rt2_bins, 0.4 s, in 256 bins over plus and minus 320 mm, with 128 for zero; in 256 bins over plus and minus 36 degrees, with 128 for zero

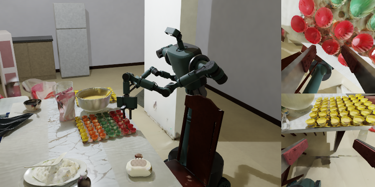R 328 -411 71, 80 1 -60, -3 -100 -5, 86. L 515 139 67, 7 26 -96, 57 -80 -18, 46. Camera 976 1677 827, -32 -88 -34, -94 34 0

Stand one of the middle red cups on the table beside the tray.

0 128 128 128 128 128 128 0 128 128 127 128 128 128 117
